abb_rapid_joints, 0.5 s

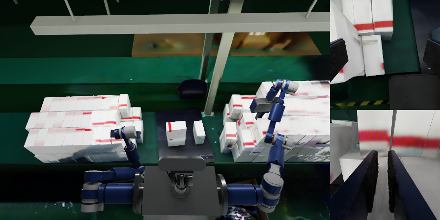R joints -27 61 93 -62 11 131 -26, 502 -521 353, -5 0 -100, 8 -100 0, 9. L joints -110 -126 119 -135 50 134 13, 402 284 317, 46 -3 -89, -5 -100 0, 85. Camera -190 38 1449, 57 2 -82, 1 -100 -2
T_ROB_R: MoveAbsJ [-27.2,60.8,93.3,-62.2,11.0,130.6,-25.6], vmax, fine, tool0;
T_ROB_R: g_MoveTo 9.4;
T_ROB_L: MoveAbsJ [-110.1,-125.6,118.7,-135.5,49.8,134.1,12.6], vmax, fine, tool0;
T_ROB_L: g_MoveTo 85.5;

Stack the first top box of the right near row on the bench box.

T_ROB_R: MoveAbsJ [-35.7,58.2,96.7,-74.4,15.4,135.4,-24.0], vmax, fine, tool0;
T_ROB_R: g_MoveTo 8.1;
T_ROB_L: g_MoveTo 86.0;
